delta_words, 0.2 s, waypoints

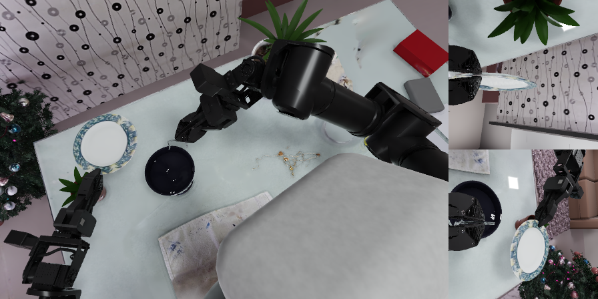R -115 597 226, -74 61 -28, -33 3 94, 2. L -342 664 149, 9 30 95, 2 -95 30, 3. Camera 858, 0 95 31, 100 0 0

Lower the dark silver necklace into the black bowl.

R left 34 up 44 near 42 tipaway 3 ccw 9 tipright 1 close 2 L close 3
